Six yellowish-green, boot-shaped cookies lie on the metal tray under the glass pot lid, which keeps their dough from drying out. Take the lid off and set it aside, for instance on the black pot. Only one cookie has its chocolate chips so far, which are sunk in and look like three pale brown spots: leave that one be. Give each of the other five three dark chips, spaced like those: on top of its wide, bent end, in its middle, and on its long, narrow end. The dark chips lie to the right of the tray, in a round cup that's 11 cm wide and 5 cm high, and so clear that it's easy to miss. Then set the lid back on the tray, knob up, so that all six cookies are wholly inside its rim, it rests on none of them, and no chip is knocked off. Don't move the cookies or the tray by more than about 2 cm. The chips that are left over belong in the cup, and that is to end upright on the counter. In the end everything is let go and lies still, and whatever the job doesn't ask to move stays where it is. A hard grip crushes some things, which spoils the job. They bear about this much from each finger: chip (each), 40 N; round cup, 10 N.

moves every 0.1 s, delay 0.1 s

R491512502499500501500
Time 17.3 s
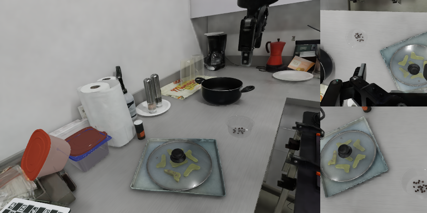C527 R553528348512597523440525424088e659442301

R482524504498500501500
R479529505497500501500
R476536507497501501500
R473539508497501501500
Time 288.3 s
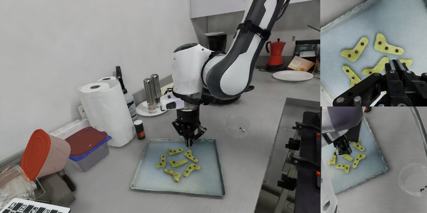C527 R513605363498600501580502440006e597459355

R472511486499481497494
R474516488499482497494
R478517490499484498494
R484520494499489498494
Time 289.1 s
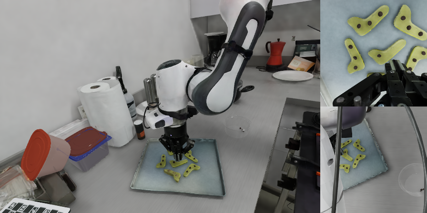C527 R502614357499600500591500459006e588470358

R496510503
R496509502
R496508502
R496509502
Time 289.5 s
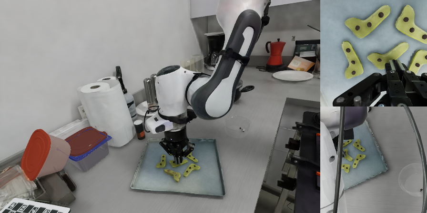C527 R502618357501600500591499459006e586472359

R495506502
R495504502
R495501502
R496499502
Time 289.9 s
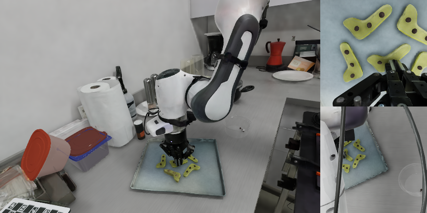C527 R502620357501600500591499460006e585474359

R496499501
R496499501
R497499501
R498499501
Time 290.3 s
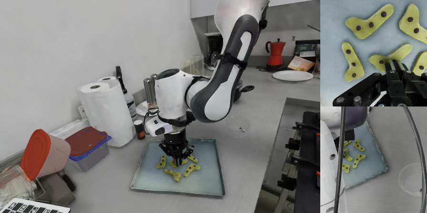C527 R502620357500600500591500460006e585474359

hold
hold
hold
hold
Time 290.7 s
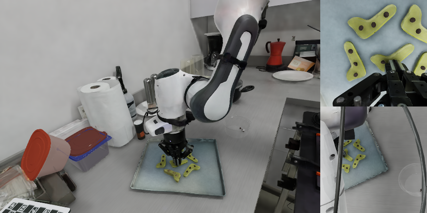C527 R501619358500600500592500461006e585474359

hold
hold
R501500499500500500514
R501500499500500500506
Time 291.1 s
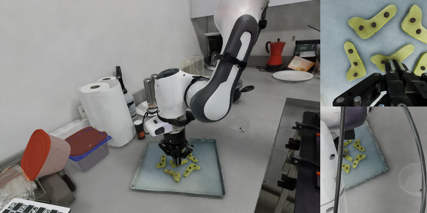C527 R501620358500600500592500461006e585474359

R501499499500500500506
R501497499
R501493500
R501488500
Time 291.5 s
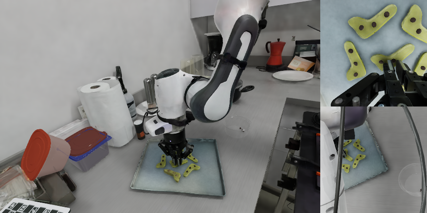C527 R501619358500600500592500461012e585473359

R505471502
R509454504
R523453511500505500500
R540458518500510499500
R553467522501513498500
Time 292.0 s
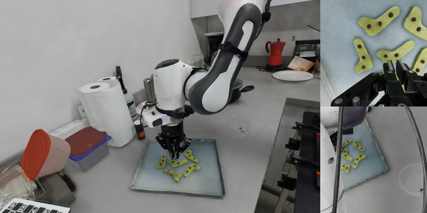C527 R500612360497600500591503460012e588469358

R559477522501514498500
R558483520501515499500
R557486519501516500500
R543489513501513500500
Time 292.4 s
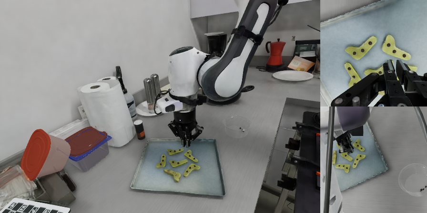C527 R515607368498600501586502448012e597461358

R542488513501513500500
R543488514501514501500
R547488518501515501500
R539488514501512501500
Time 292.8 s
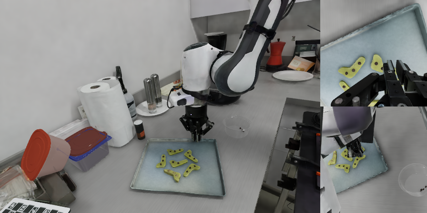C527 R523606373498600502581503441012e602457357

R541488515502513501500
R542488515502514501500
R547488517502515501500
R538489512501512501500
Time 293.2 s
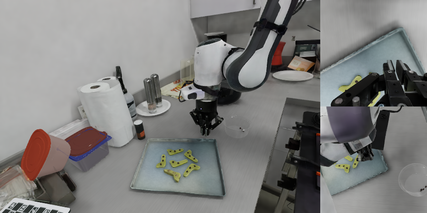C527 R533605379497600503574504433012e607454357

R540488514501513501500
R541488515501514501500
R546488518502515501500
R537489513502512500500
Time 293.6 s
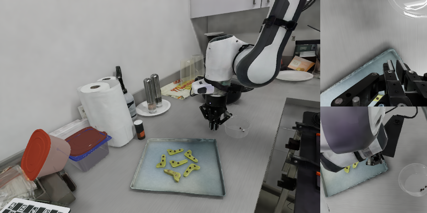C527 R545604386496600505565506424012e612451356

R539489513501512500500
R540489513501513501500
R545489516501515501500
R537491512502512501500
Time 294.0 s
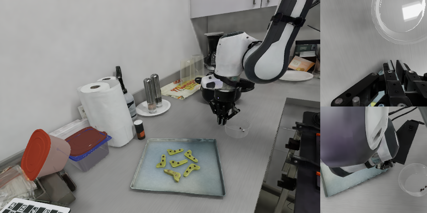C527 R553603391496600506558507419012e616449355

R538491513502512501500
R537491512502512501500
R538491513501513501500
R536491512501512500500
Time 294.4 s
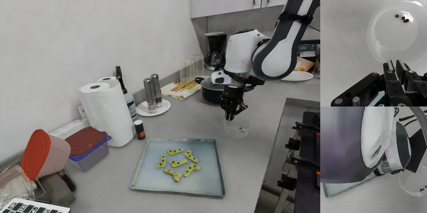C527 R563602397496600507549509414012e620447354

R528498507501510500500
R520503502501507500500
R514507498501505500500
R510509497500503500500
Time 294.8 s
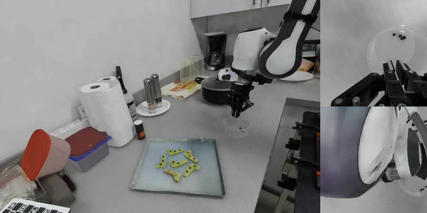C527 R571602401496600509542510410012e623446355

R506511496
R504511496500503500500
R504512496
R503511497
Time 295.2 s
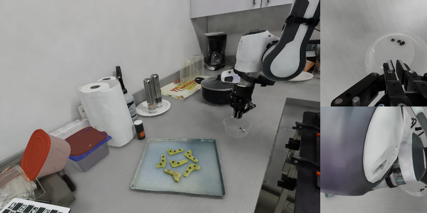C527 R573605401496599509541510409012e622447356

R502510497
R501507497
R500504498
R499502498
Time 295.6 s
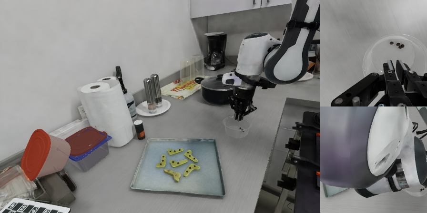C527 R574607401496599509540510409012e620449358

R499501498
R499501498
R499501498
R499501498
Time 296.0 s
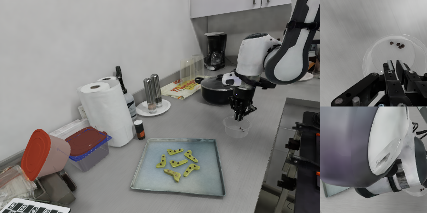C527 R574607401496599509540510409012e620449358

hold
hold
hold
hold
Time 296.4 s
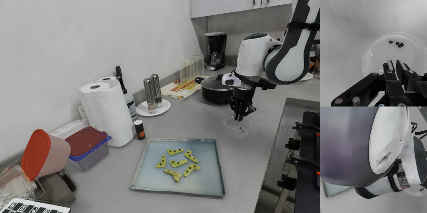C527 R573607400496599509539510408012e620449358

hold
R505508503
R510516507
R510522507
R507526506
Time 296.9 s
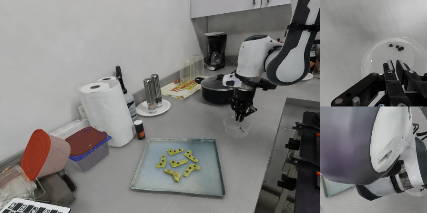C527 R575609401497599509539510409012e619450359

R502521503
R498518501
R496516501
R496510501
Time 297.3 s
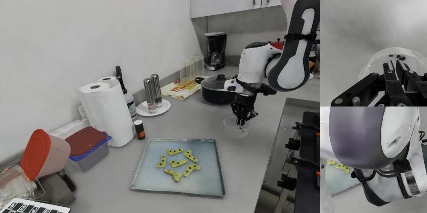C527 R577616402497600509539509408012e615454364

R497509501
R498508501
R499508501
R499508501
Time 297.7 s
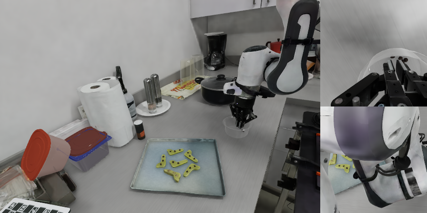C527 R577618402497600509539509408012e612456365

R499508500
R498507500
R498505500
R498504500
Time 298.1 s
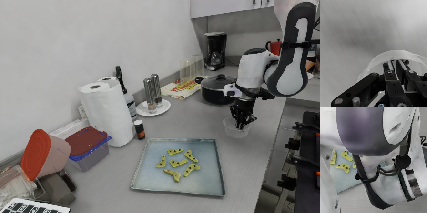C527 R577620402497600509539509408012e610458366

R499503500
R499502500
R500501501
hold
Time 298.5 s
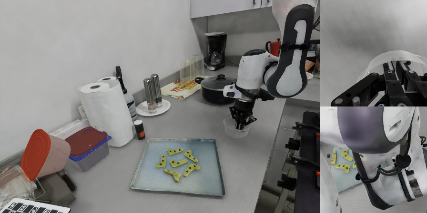C527 R577621402497600509539509408012e609458366

R501500501
hold
R501500501
hold
hold
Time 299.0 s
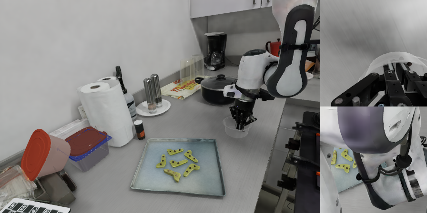C527 R577621403497600509539510408012e609459367

hold
hold
hold
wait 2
R502500499500500500488
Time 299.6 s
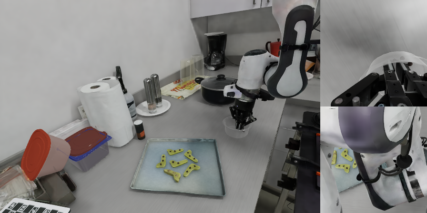C527 R577621403496599509539510408012e609459367

R502500499499500500488
R502500499499500500490
R501500499499500500495
R501500499500500500495
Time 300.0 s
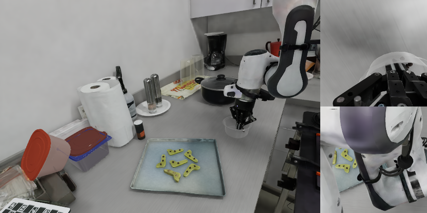C527 R577621403496599509539510408006e610459367

R501500499500500500495
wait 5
R501498499
R501496499
R501478499
R501459499
R499438499
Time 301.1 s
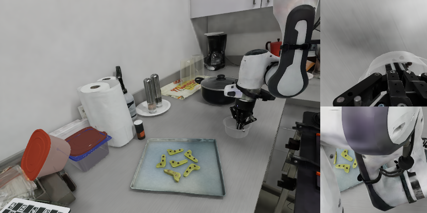C527 R576620402495600508538510408006e613456365

R500421501
R494430495501506497495
R487446486500513496495
R477468476499518497495
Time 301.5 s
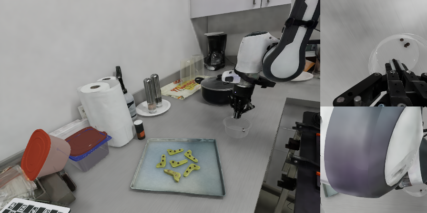C527 R572602403494599509534510407006e623448358

R467484471498522498495
R471493476498519498495
R467497478498520498495
R463498481498522498495
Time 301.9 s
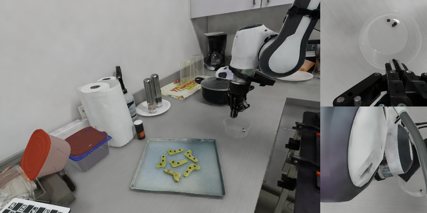C527 R565599395496600508520509402006e623445351

R466498486498519498495
R462500485498520499495
R460502484498521499495
R465503486498519498495
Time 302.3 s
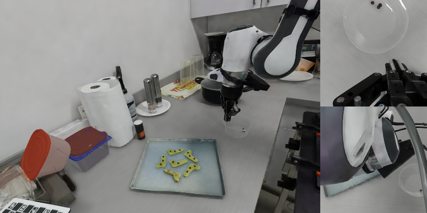C527 R556599389497600507502508400006e619446350

R462504484497520498495
R459505483497522498495
R464504486498519498495
R461505484498520498495
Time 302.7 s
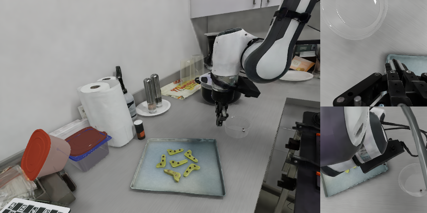C527 R546600384497600506485506401006e614448351

R458506482497522498495
R464505485498519498495
R460506483497520498495
R458506482497522498495
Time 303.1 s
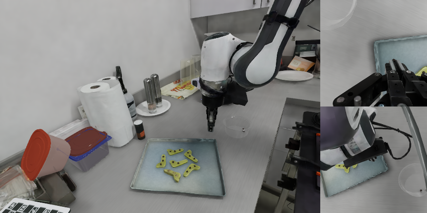C527 R535602378498600505466504406006e608451351

R464505485498520498495
R461506483498521498495
R459506481497522498495
R464505483497519498495
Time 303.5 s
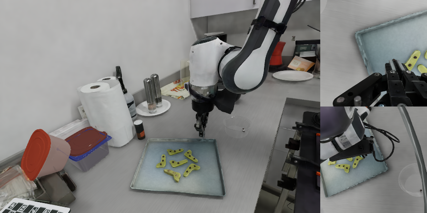C527 R526603374498600504452502412006e603453350

R461506481497520498495
R459507480497522497495
R464506483498519497495
R464513482498519497495
